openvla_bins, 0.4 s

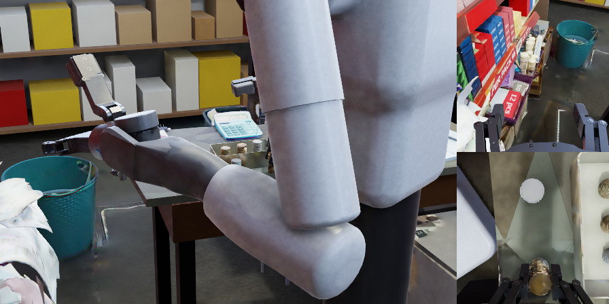R 94 11 1413, -31 91 29, -20 -36 91, 22. L -274 -18 1114, -58 -1 81, 79 -24 56, 72. Camera 569, 0 -93 -37

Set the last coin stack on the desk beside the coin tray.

128 133 129 128 128 128 27 128 128 128 128 128 128 255
